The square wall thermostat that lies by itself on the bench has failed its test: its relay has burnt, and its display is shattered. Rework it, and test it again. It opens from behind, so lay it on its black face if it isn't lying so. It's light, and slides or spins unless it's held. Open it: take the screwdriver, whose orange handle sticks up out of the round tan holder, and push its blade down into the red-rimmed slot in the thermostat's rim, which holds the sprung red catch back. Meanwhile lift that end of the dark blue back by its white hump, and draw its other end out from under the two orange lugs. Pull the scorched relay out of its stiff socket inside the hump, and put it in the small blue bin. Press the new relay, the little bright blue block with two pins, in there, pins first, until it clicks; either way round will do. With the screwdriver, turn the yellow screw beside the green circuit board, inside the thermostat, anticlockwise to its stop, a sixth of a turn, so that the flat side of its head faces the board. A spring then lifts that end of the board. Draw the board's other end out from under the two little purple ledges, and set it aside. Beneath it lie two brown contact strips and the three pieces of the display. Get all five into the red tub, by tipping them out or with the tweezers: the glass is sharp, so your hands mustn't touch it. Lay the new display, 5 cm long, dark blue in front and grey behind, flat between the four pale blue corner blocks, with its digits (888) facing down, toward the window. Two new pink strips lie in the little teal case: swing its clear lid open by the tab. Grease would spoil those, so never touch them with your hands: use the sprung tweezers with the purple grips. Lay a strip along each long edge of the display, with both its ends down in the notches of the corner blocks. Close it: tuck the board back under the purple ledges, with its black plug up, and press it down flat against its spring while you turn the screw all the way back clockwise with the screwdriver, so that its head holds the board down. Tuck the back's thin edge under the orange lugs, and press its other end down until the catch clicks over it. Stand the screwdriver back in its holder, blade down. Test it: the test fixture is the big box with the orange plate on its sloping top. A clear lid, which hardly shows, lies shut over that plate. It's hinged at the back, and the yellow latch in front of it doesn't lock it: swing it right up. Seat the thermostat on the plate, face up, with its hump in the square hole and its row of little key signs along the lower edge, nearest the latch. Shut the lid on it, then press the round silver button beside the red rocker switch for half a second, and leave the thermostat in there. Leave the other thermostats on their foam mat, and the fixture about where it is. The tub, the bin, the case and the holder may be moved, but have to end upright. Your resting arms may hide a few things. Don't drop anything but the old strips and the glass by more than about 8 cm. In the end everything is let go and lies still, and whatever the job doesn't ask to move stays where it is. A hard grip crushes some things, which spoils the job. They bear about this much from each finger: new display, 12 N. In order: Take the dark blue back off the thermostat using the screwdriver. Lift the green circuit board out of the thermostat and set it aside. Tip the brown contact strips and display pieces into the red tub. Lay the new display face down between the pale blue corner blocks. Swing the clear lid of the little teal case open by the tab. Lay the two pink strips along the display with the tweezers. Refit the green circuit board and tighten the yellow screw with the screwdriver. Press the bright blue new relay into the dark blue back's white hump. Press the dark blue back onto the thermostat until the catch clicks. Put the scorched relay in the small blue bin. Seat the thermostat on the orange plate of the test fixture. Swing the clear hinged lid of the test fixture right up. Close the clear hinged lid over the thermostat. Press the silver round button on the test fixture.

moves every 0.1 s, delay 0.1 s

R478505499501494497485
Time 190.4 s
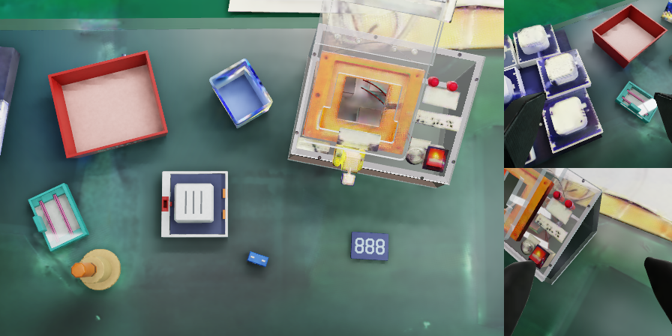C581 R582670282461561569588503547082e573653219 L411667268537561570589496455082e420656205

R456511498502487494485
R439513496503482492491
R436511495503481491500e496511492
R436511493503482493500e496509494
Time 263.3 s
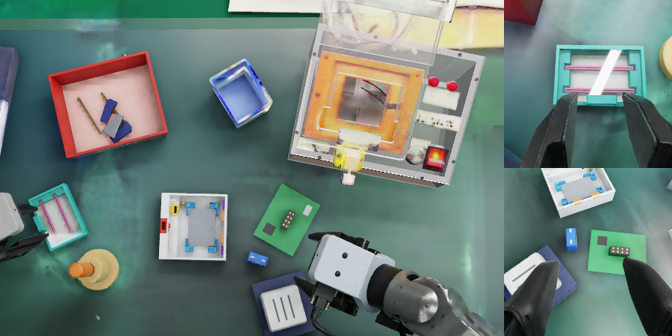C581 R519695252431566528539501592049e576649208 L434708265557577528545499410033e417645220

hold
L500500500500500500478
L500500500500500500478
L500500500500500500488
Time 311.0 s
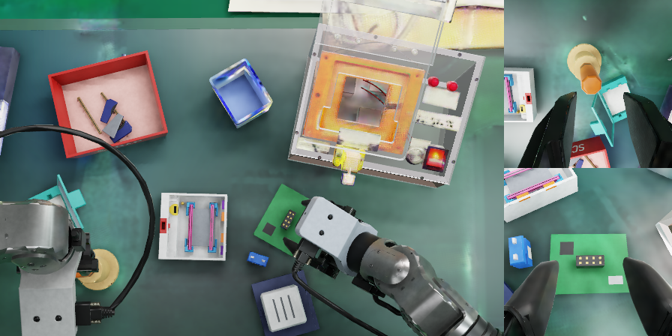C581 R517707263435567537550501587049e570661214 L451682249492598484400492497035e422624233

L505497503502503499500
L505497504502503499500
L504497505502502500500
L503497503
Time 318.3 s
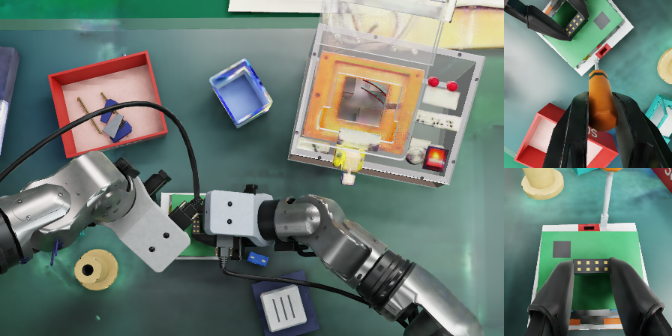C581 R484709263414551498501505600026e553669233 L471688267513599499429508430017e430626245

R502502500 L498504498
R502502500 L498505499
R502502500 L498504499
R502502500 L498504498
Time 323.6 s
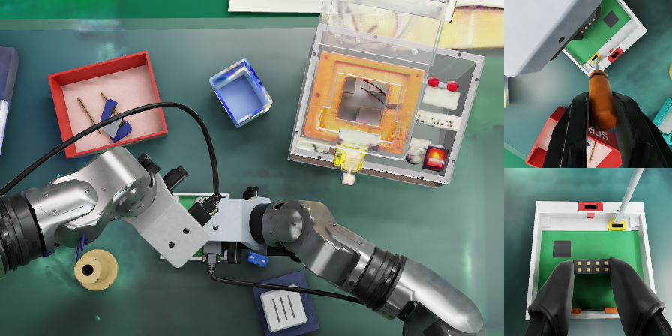C581 R487712263426568501502500600026e552668236 L476689269511599500428508431017e434626248

R509513496497502494490 L501503502
R509513497497502495490 L501503501
R509512497497502495490 L501503500
R509512497497502495490 L501503500
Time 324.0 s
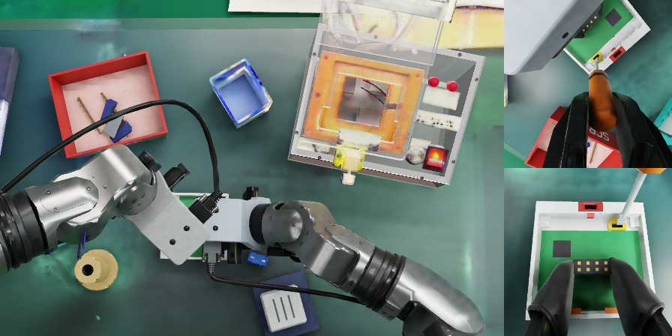C581 R487712263426568501502500600026e552668236 L476690270511599500428508431017e435627249

R509512496497502494490 L501503499
R509512496497502494490 L501503499
R509513496497502494490 L501503499
R509513497497502495490 L501503499
R509513497497502495490 L501503499
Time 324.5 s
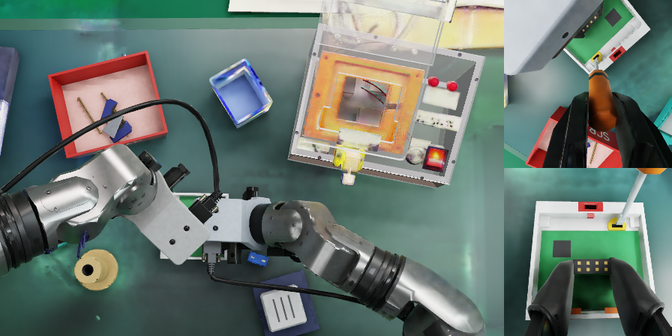C581 R487712263426568501502500600026e552668236 L476690270511599500428508431017e435627249

R509512497497502495490 L501503499
R509512496497502494490 L501503499
R509512496497502494490 L501503499
R510513497497502494490 L501499497
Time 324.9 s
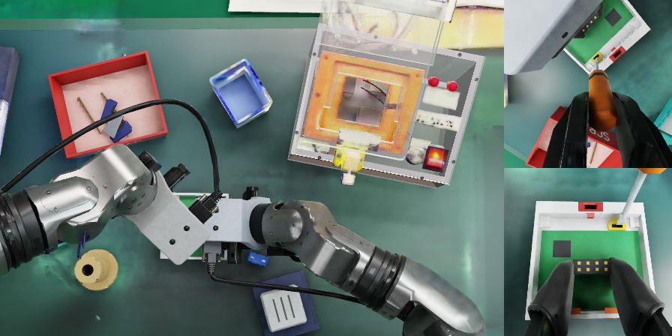C581 R487712263426568501502500600026e552668236 L476690270511599500428508431017e435627248

R509512497497502495490 L500494494
R509512497497502495490 L500494495
R509512497497502495490 L501495497
R509512496497502494490 L503500501
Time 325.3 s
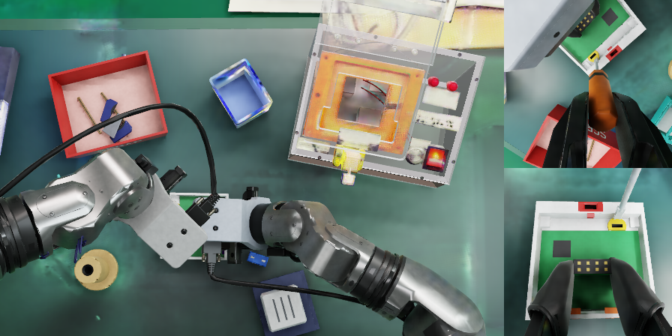C581 R487712263426568501502500600026e552668236 L475689269510599501429508430017e434626248

R509513496497502494490 L503502503
R509513496497502494490 L503501503
R510512497497502495490 L502501501
R509512497497502495490
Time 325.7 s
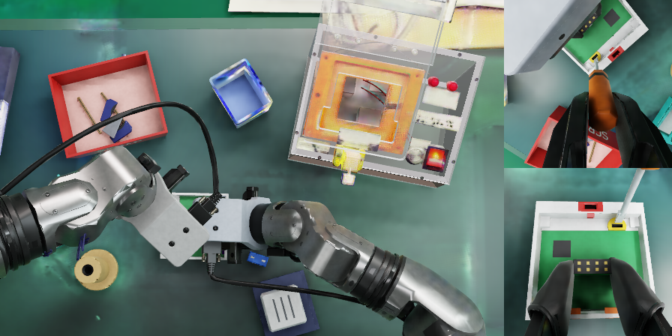C581 R487712263426568501502500600026e552668236 L475690269511599500428508431017e434627248

R509512497497502495490
R509512496496502494490
R509512496496502494490
R509513496496502494490
R509513496497502495490
R509512496497502495490
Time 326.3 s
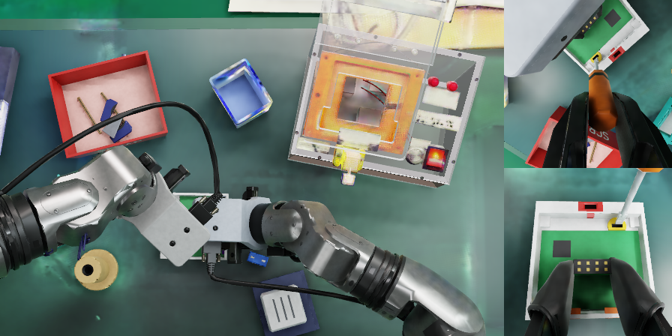C581 R487712263426568501502500600026e552668236 L476690269511599500428508431017e435627248

R509512496497502495490 L501501500
R509512496497502495490 L501502500
R509513496496502494490 L500503500
R509513496496502494490 L499503500
R510513496496502494490 L499503501
R509512496497502495490 L499502501
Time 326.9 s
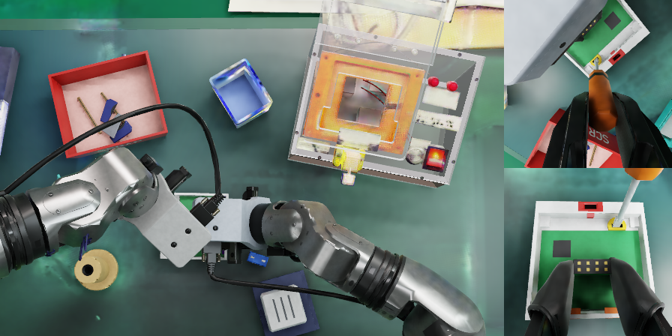C581 R487712263426568501502500600026e552668236 L476690269511599500428508431017e435627249

R509512496497502495490
R509512496497502495490
R509513496497502494490
R509513496496502494490
R510513496496502494490
R509512497497502495490
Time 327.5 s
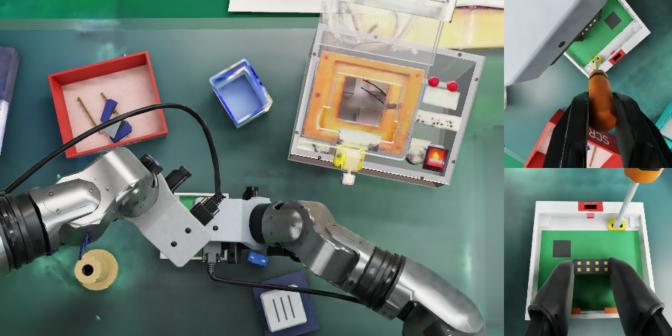C581 R487712263426568501502500600026e552668236 L476691269511599500428508431017e435627249

R509512496497502495490
R509512496497502495490 L500502500499500500490
R509512496497502495490 L499503499
R509513496497502495490 L499503500501514500490
R509513496496502494490 L500501500503527500490
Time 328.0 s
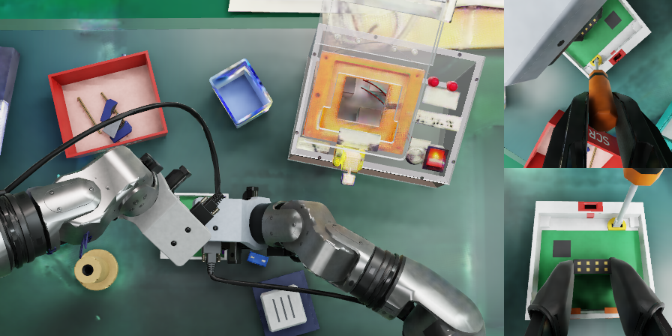C581 R487712263426568501502500600026e552668236 L476691269511599499427508432017e435628249

R509513496496502494490 L500501500504537501490
R509513496497502495490 L500501500504540501490
R509512496497502495490 L500501500504542501490
R508512497497502495490 L500501500504542501490
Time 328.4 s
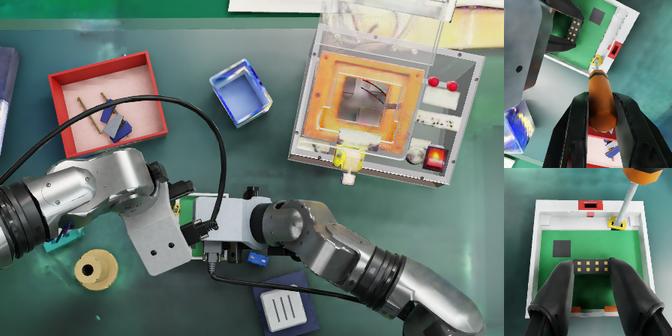C581 R487712263427568501502501600026e552668236 L476691269511599499406510467017e436628249

R508512497497502495490 L500501499505542501490e504506504
R508512497497502495490 L500501499505541501490e505507504
R508512497497502495490 L500501500505541500490
R508512497497502495490 L500501500504541501490
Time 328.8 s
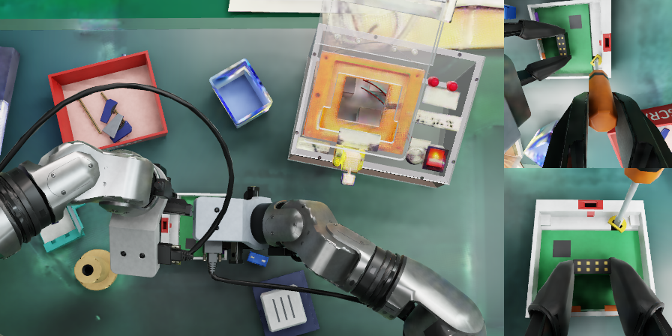C581 R487712263427568501502501600026e552668236 L476691269511599499402511516017e437629250

R508512497497502495490 L500501499502526500490
R508512497497502495490 L499501499501512501490
R508512497497502495490 L500501499499495500490
R508512497497502495490 L500501500498485500490
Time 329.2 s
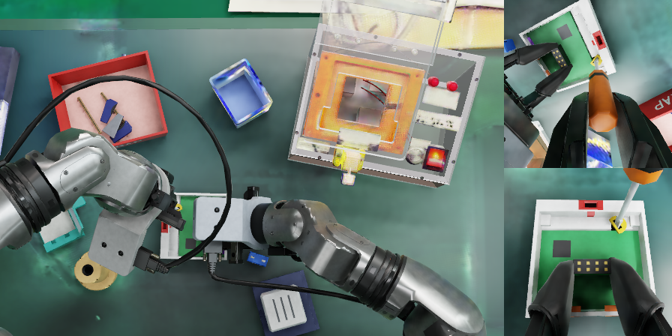C581 R487712263426568501502501600026e552668236 L476691269511599499410510543017e439629252

R508512497497502495490 L500501499498486500490
R508512497497502495490 L500501499499491500490
R508512497497502495490 L500501499499497500490
R508512497497502495490
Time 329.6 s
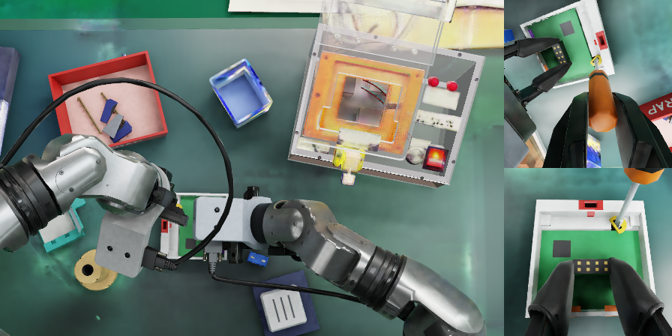C581 R487712263426568501502501600026e552668236 L476691269511599499406510533017e438629251

R508512497497502495490
R508512497497502495490
R508512497497503495490
R508512497497503495490
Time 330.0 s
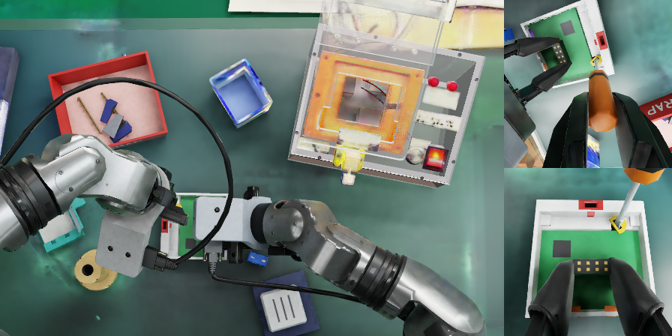C581 R487712263426568501502501600026e552668236 L476691269511599499406511532017e438629251

R508512497497502495490 L500494500500498500490
R508512496497502495490 L499487500
R508512496497502495490 L499480500500497500490
R508512497497502495490 L499476501500497500490
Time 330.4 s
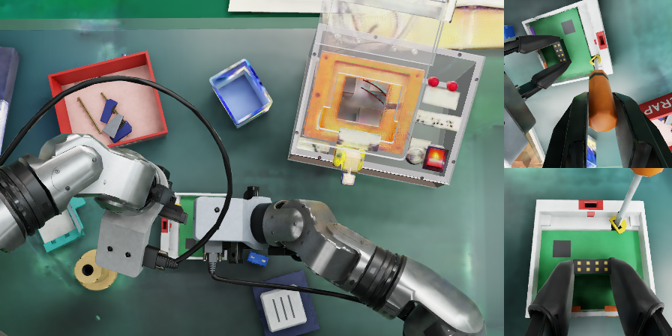C581 R487712263426568501502501600026e552668236 L475690269510599499405510529017e437628250

R508512497497502495490 L485475484499501501490
R508512497497503495490 L469474468499506503490
R507510497498502496490 L458474456500510505490
R505507498498502496490 L460476452499513506490
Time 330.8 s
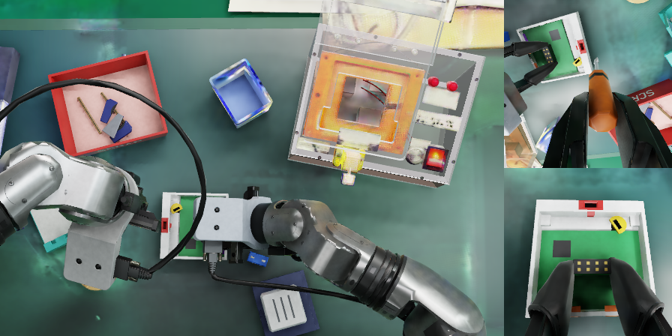C581 R487712263426568501502501600026e552668236 L466681264507600501404506527017e431622244

R504506498499501497490 L464487455498512505490
R503505498499501498490 L468498460498511505490
R502503499499500499490 L481503475499509503490
R501501499499500500490 L491503489500506502490
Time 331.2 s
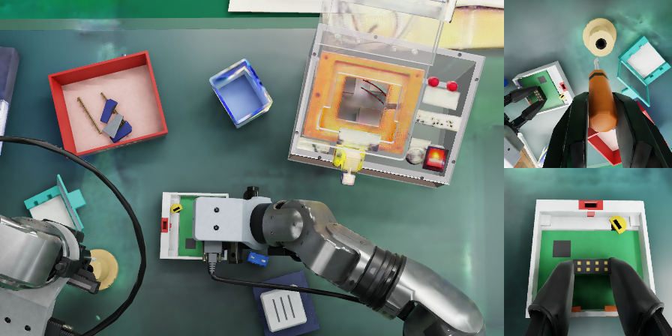C581 R487712263427568501502501600026e552668236 L453677251502600499407502536017e422620231

L500501497500504501490
R501502499
R501502499
R501502499
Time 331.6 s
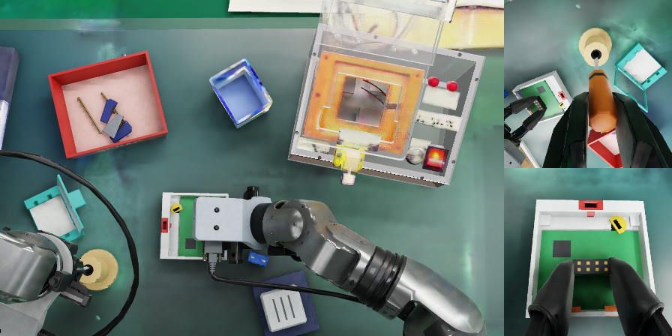C581 R487712263426568501501501600026e552668236 L452677249500600499408501539017e421620229

R501502499
R501502499
R501502499
R501502499
R501502500 L498502500
R501502499 L496504499
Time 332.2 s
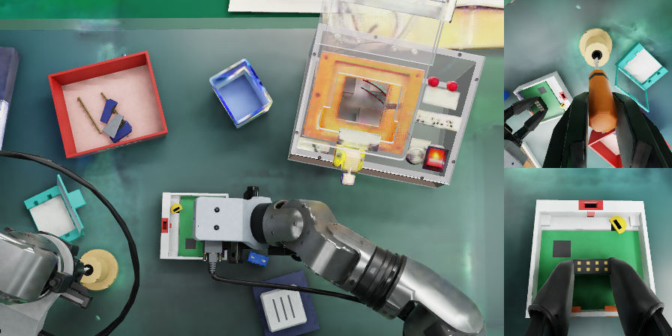C581 R487712263426568501501501600026e552668236 L452677249500600499409500540017e421620229

R501502499 L496503500
L498501500
R501502499 L500503500
R501502499 L500506500
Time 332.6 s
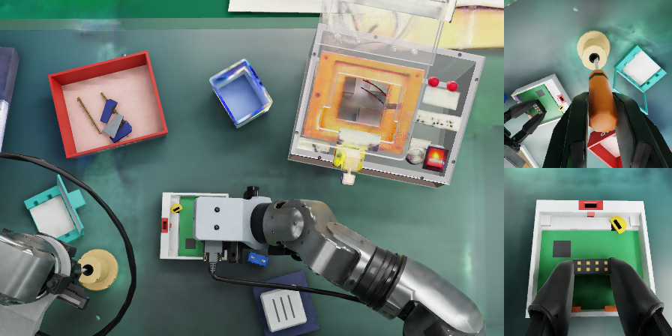C581 R487712263426568500501501600026e552668236 L451678249500600499409500541017e421620229

R501502499 L500508501
R501502499 L501508501
R501502499 L501506501
R501502499 L500503501
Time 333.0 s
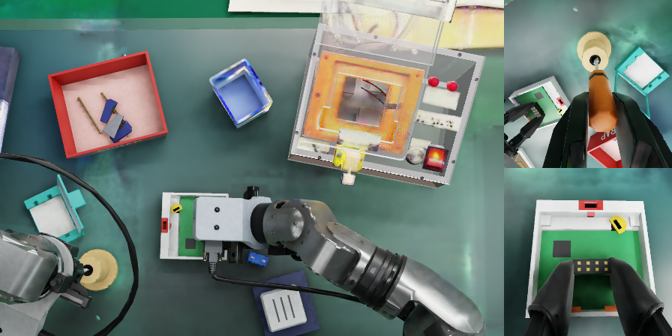C581 R487712263426568501501501600026e552668236 L451680249500600499409500541017e421621229

R501501499
R501501499
R501502499
R501502499
R501502499
R501501499
R501501499500500499516 L500509500
R501501499500500499516 L500518500
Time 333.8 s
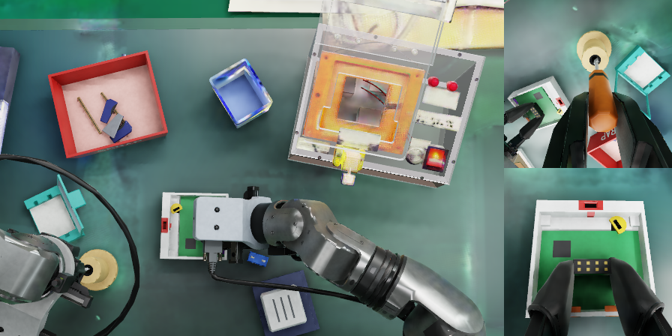C581 R487712263426568501502501600026e552668235 L451681249500600499409500540017e421621230

R506487500500500499514 L499523501
R511473501 L499524502
R529465498500502502500 L499521502
R538462493501502506500 L500518501
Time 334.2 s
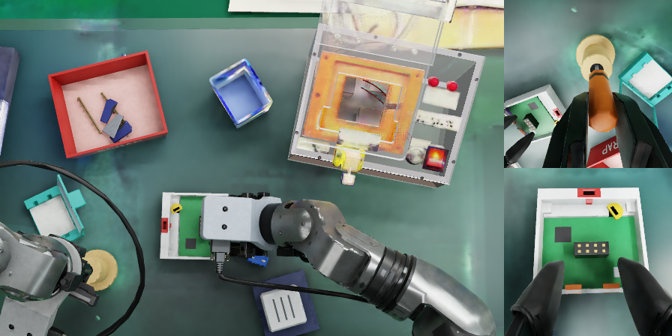C581 R492709262429570501504502600041e556665234 L451689249500600499409501540017e421624231

R551467490502503507500 L499510501
R549466489503502509500 L499505501
R551466491504503510500
R551466493505503510500
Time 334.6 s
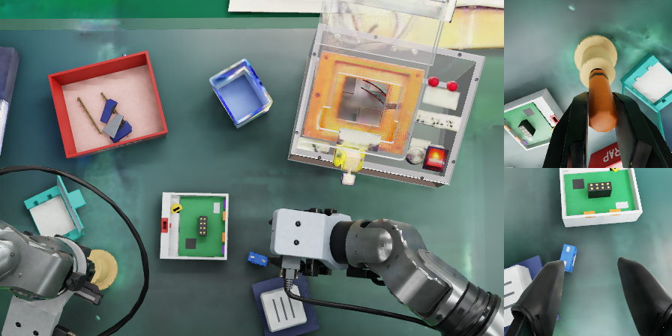C581 R512702257428569505511504599041e571655222 L451692249500600500409500541017e421625232

R551465495506503510500
R552465498507504510500e512457467
R554465500508504509500e505465471
R556464503509504508500
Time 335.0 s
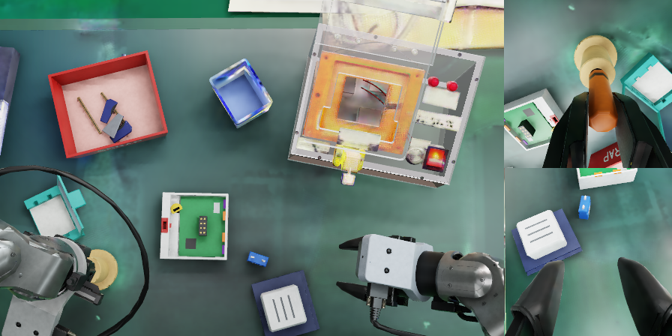C581 R533695249424564508517508598041e578640208 L451692249500600500409500541017e421625232

R559464505510504507500
R561466504510504506500
R541476504508503504500
R520486504505501502500
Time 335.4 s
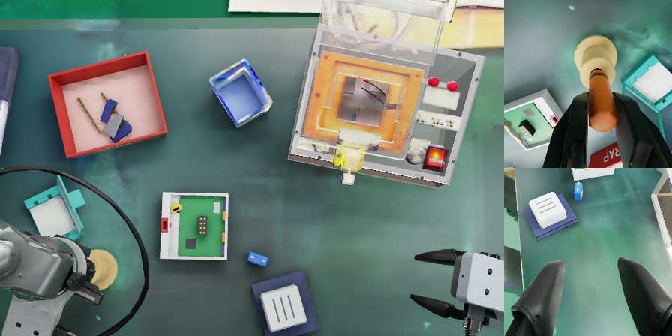C581 R552686246420558516523504597041e578635200 L451692249500600500409500541017e421625232

R504493503503500501500
R502496503
R501496503
R501497503
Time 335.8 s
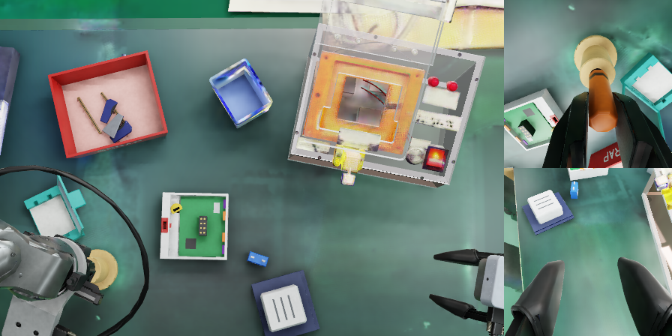C581 R555685247420557517523502597041e578635200 L451692249500600500409500541017e421625232

R501497502
hold
hold
hold
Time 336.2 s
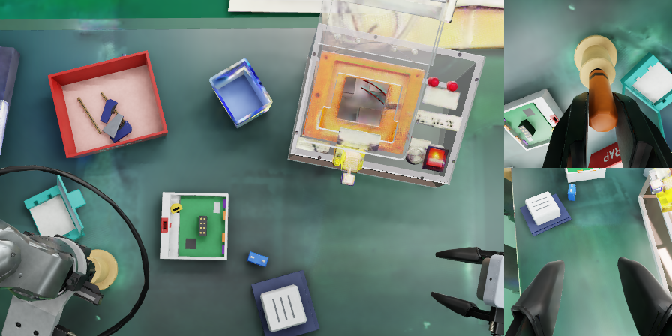C581 R555684247419556519523501597041e578635200 L451692249500600500409500541017e421625232

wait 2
L499500499499500500517
L500500499499500500517
L500500499499500500515
hold
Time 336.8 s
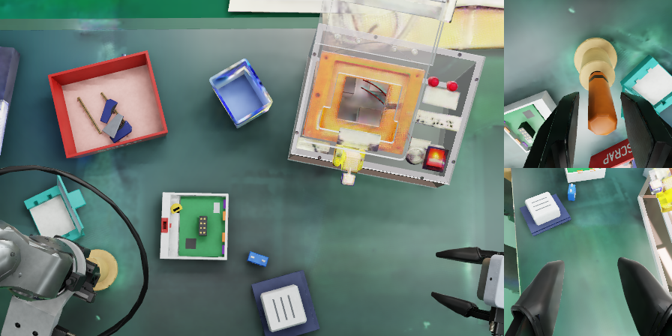C581 R555684247419556519523501597041e578635200 L451693249500600499409501541032e421625233

hold
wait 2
L500488501
L500476500
L501468499
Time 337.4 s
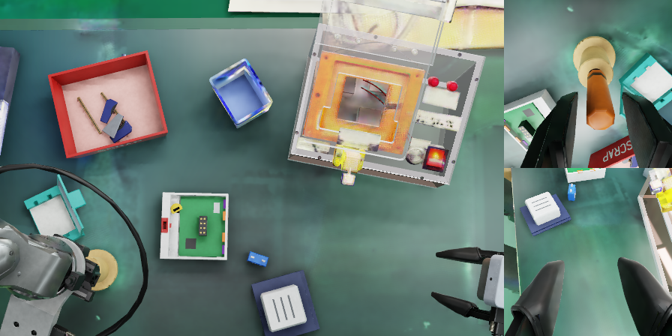C581 R555684247419556519523501597041e578635200 L451691249500600499409500541033e421625232

L502467497
L522479502506501493500
L542491508514502487500
L555506512517502487500
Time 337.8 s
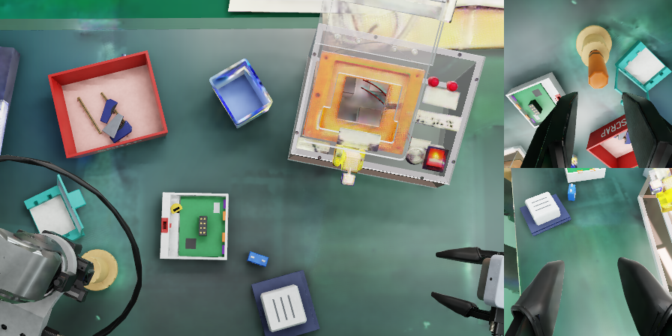C581 R555684247419556519523501597041e578635200 L454681250503600503409501541033e421622231

L555515514517501490500
L553522512514498493500
L550525512513495495500e523539539
L549527509511493497500e531548537
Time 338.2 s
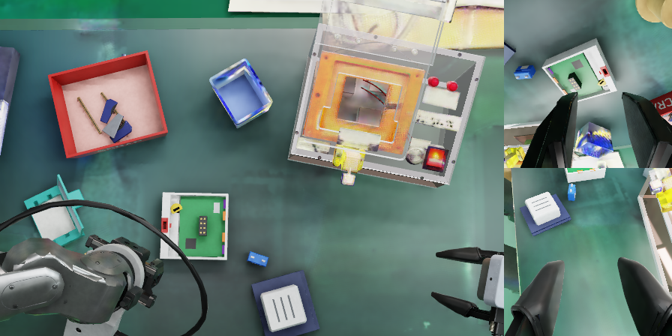C581 R555684247419556519523501597041e578635200 L473688252515597518410506544033e427628240

L549525510511493497500
L547523512510492499500
L545525509508491500500
L544527506506490502500
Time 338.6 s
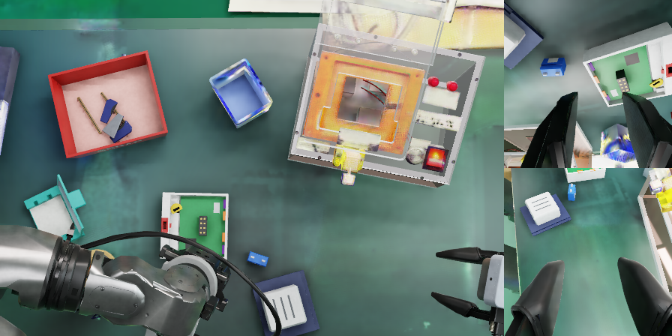C581 R555684247419556519523501597041e578635200 L492698252517595527409505540033e441644251

L544527505505490502500
L526517505504492502500
L509507506503495501500
L498500505
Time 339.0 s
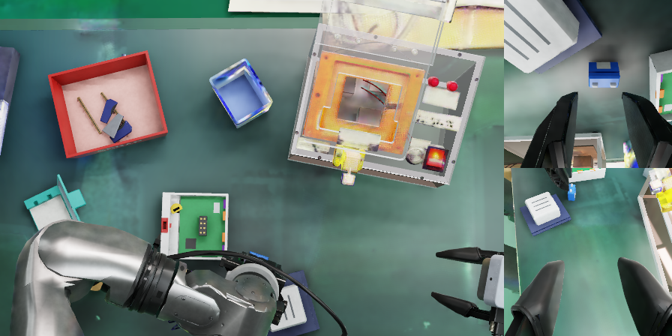C581 R555684247419556519523501597041e578635200 L505706251512594532405501533033e457654252

L501499501
L502499501
L502499500
L502499500
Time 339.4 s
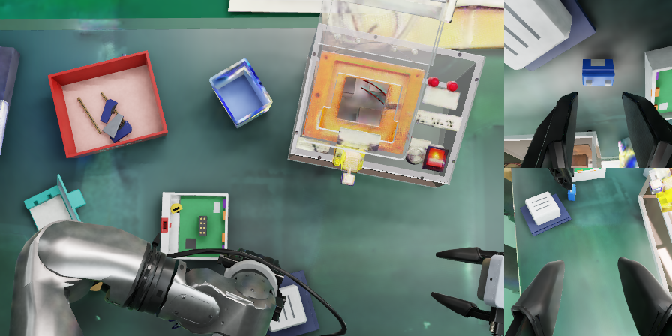C581 R555684247419556519523501597041e578635200 L505707252511594533405500531033e457654252

hold
hold
L501503499
L501507498
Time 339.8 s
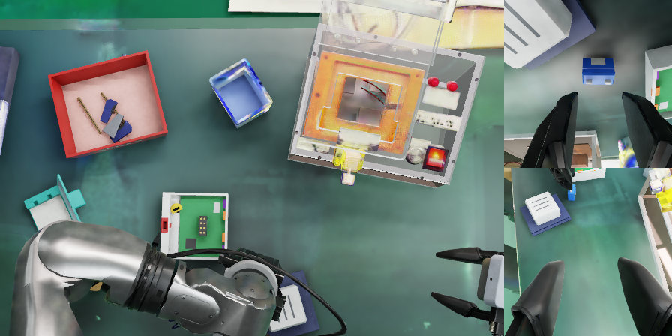C581 R555684247419556519523501597041e578635200 L505707253511594533405500531033e457655252

L500514499
L499518500
L499516501
L499512501e504499501
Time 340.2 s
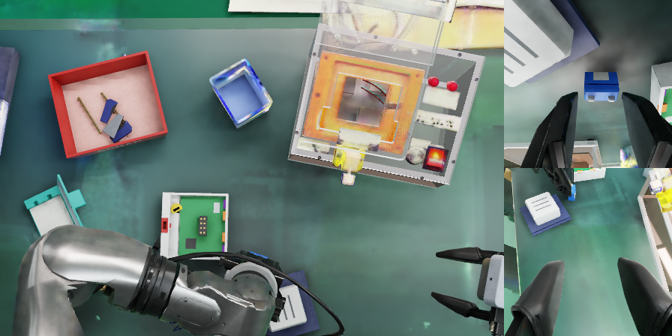C581 R555684247419556519523501597041e578635200 L505711252512594533405501531033e458656251

L499507501e504497502
L498504501
L498502500
hold
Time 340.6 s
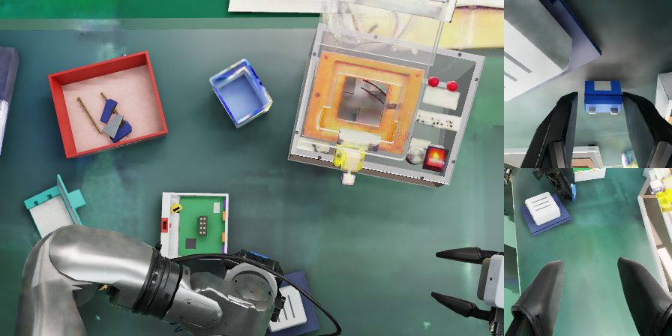C581 R555684247419556519523501597041e578635200 L505713252513593534405501532033e458656251

hold
hold
hold
L499500500500500501466
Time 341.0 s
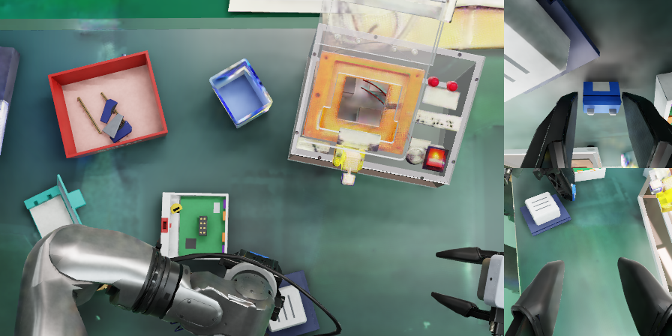C581 R555684247419556519523501597041e578635200 L505713252512593534405501532033e458656251

L500500500500500500466
L500500500500500500474
L500500500500500500475
L500500500500500500475
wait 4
L500489503496498498490
L500477507492495496490
